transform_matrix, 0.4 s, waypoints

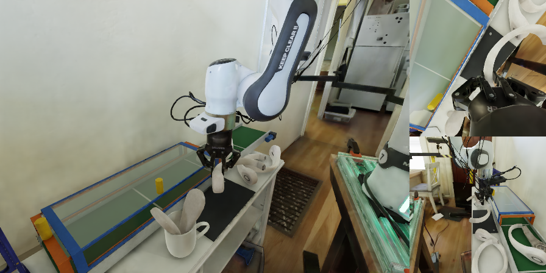R 475 52 134, 2 0 -100, -96 -27 -2, 29. Camera 318 571 514, 33 -85 -42, -93 -36 0
matrix: 0.266 -0.964 0.015 0.475 -0.964 -0.266 0.003 0.052 0.001 -0.015 -1.000 0.134; gripper: 0.029

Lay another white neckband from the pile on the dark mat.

matrix: 0.529 -0.848 -0.002 0.508 -0.848 -0.529 0.004 0.105 -0.004 0.000 -1.000 0.065; gripper: 0.000
